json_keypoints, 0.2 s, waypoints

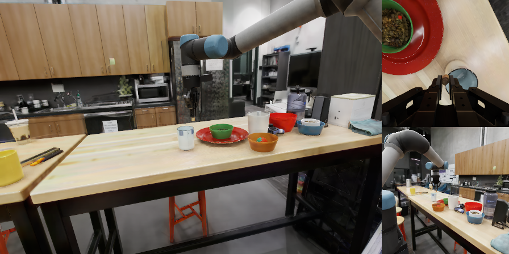R 662 339 157, 0 0 -100, -66 75 0, 11. Camera -30 708 327, 85 -44 -29, -47 -88 -6
{"arm": {"points": [661.5, 338.3, 277.2, 671.9, 327.2, 157.1, 651.7, 350.3, 157.2]}}

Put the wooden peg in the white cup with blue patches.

{"arm": {"points": [659.0, 385.4, 268.2, 665.7, 378.2, 148.2, 652.5, 393.2, 148.2]}}
